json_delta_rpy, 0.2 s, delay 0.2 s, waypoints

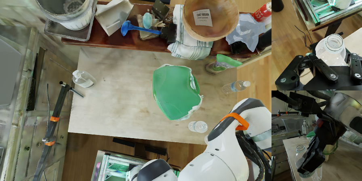R 314 -319 201, -53 25 -81, 42 91 1, 60. Camera 384 120 995, 14 3 -99, 23 -97 0

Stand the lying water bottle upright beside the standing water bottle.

{"arm": {"position": {"x": 57.8, "y": -24.6, "z": -31.0}, "rotation": {"roll": 1.1, "pitch": 5.7, "yaw": 0.3}, "grip": 0.22}}
